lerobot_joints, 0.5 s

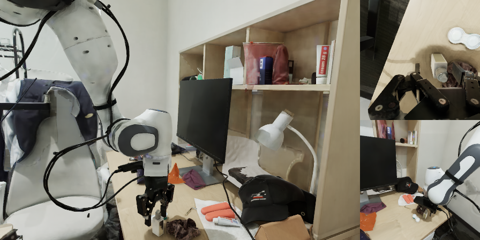R joints 14 26 -7 -131 4 155 79, 517 57 53, -3 -2 -100, 96 27 -3, 61. Camera 235 -495 460, 55 83 -14, 84 -55 2
{"j1.pos": 13.6, "j2.pos": 25.5, "j3.pos": -6.5, "j4.pos": -130.8, "j5.pos": 4.3, "j6.pos": 155.2, "j7.pos": 78.9, "grip.pos": 69}

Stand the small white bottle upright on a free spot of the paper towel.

{"j1.pos": 12.2, "j2.pos": 28.7, "j3.pos": -5.1, "j4.pos": -130.1, "j5.pos": 6.1, "j6.pos": 159.1, "j7.pos": 78.0, "grip.pos": 69}
